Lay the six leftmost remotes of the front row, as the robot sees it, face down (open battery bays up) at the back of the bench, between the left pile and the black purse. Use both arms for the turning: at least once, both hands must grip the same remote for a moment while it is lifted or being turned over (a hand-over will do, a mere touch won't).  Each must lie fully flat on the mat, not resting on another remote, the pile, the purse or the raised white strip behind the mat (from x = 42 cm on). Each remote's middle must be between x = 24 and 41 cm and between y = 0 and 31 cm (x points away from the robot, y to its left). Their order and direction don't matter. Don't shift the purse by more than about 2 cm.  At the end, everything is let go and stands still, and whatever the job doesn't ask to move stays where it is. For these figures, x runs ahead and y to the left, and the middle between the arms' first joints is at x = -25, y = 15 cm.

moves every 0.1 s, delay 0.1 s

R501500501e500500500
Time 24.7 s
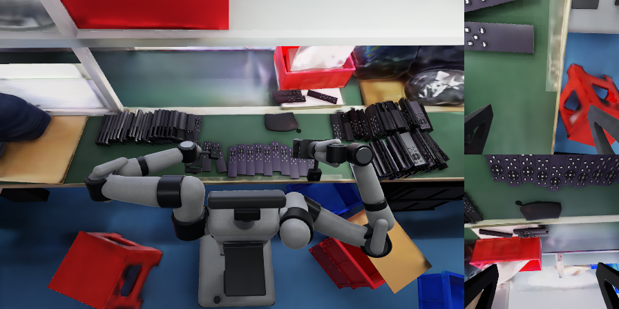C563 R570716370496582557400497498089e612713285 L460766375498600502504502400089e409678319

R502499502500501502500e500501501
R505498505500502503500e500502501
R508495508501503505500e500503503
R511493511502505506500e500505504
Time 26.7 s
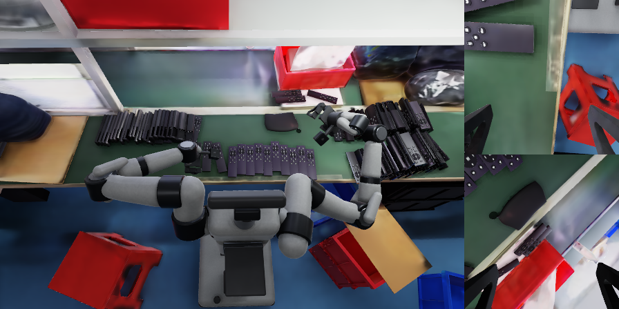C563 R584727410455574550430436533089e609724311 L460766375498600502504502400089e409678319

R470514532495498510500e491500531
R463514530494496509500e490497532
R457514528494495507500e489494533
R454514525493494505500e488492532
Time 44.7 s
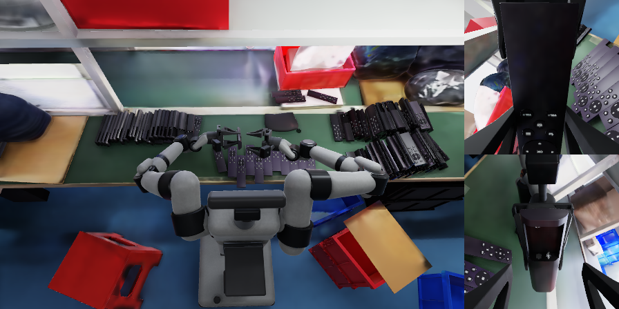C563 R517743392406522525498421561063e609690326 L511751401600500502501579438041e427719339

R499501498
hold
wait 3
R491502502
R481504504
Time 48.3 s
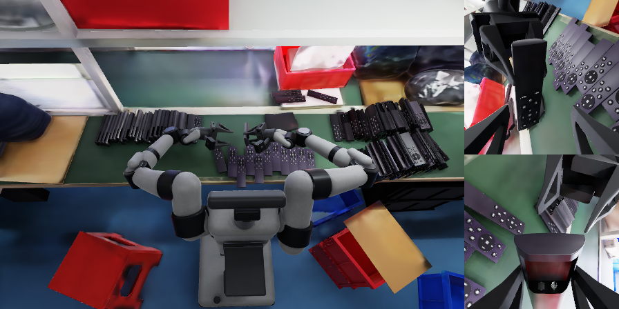C563 R516754403414548519467421552041e604693334 L501753401596527497476579444058e422707339

R507515521507494482490 L486511498503504516500
R507516520507494482490 L486512500504504516500
R508517520506494482490 L487512500504504516500
R508517521506494482490 L489513499504504516500
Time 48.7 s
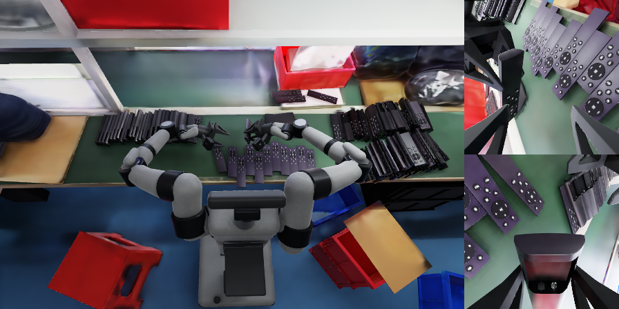C563 R519761410426565517445427540041e600694339 L495758401588548494457574449058e420701339

R507517521507494482490 L490514498504504516500
R505517519507493482490 L490514498503503516500
R506518518506494482490 L491515499503503516500
R506518519506494482490 L492514499504504515500
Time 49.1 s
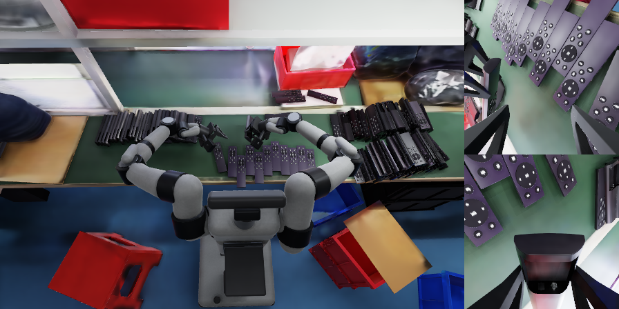C563 R521769417443580518425440528041e594695345 L492763401575566493439565454058e420697339

R506519518506494482490 L493515499504504515500
R505519516506494482490 L494515498503504516500
R505520514506494482490 L495516499503504516500
R506522514506494481490 L497514500504505515500
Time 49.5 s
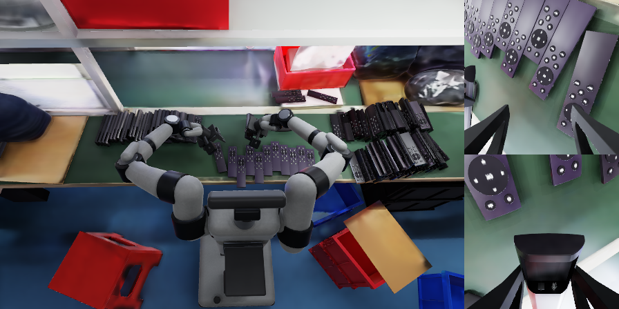C563 R523778424463590522410460515041e587698350 L487771401556583494422549460058e420694340

R506525511506494481490 L500514499504505515500
R505524511506494481490 L499515499503504515500
R505522510506495482490 L500515499503504515500
R504519509506496484490 L500513499503504513500
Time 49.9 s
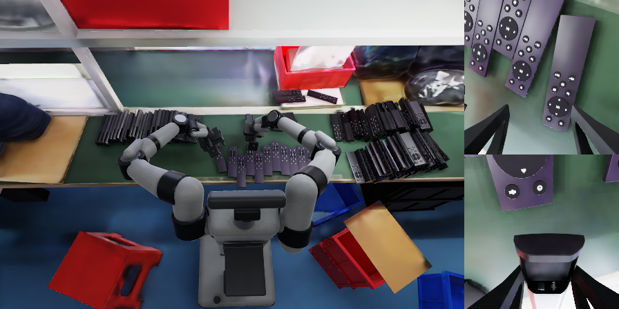C563 R524788428484595528402482503041e580700354 L485777401536593495412533466058e422693341

R504513505504497488490 L502508499502504509500
R505511504503498491490 L501508500502503509500
R507511504503499491490 L500510500503503510500
R507511503503500492490 L502510498502503509500
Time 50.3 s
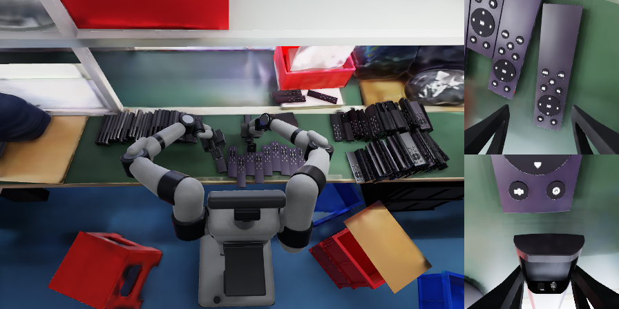C563 R524792430495594533400495498041e575702356 L485781401523597497407521470058e424693343

R504508501502500494490 L503505498501502505500
R505506501501500497490 L502504500501502505500
R506506503 L500505500502502508500
R507507503 L501507499502503509500
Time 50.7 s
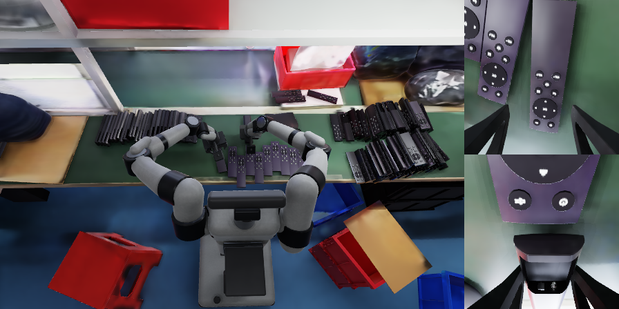C563 R524794430498594534400500497041e574703356 L485783401514599498405513472058e426693344

R504507501 L502505499502503507500
R502505501 L502504500502503508500
R503504502 L501504500502503510500
R504503502 L503502499501502506500
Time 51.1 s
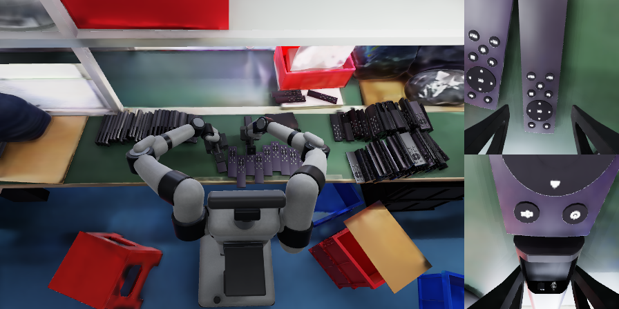C563 R524796429499594534400500497041e574704356 L484785401504600500403504474058e428693346

R504502502 L504500499
R504501503
R504501503
R504501502
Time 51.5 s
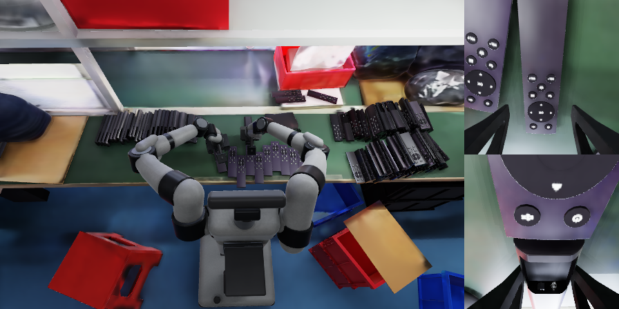C563 R524797429499594534400500497041e573704356 L485786401501600500403501476058e429693346

R503501501
R503501502
R503500502
R503501501
R503501501
R502501501
R502501501
R502501501
R502501500
R502501500
R502501500
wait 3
R501500500499500499514 L500507500
R501500500499500499510 L499514500
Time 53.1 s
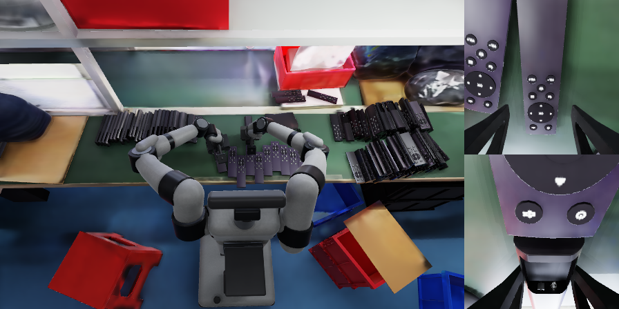C563 R525797430499594534400500497042e573704356 L485786401500600500403500476058e429693347

R501501499500500500507 L500518499
R498500499 L498520499
R497500499 L499518499
R496500498 L501517499
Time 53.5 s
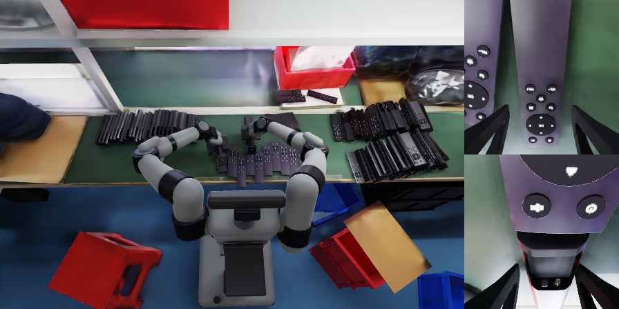C563 R526797431500594534400500498050e573704356 L485792401500600501403500477058e430697347

R498496498 L501513500
R499493498 L500510500
R500485499 L499505501500500499493
R502480501 L499503500500500499493
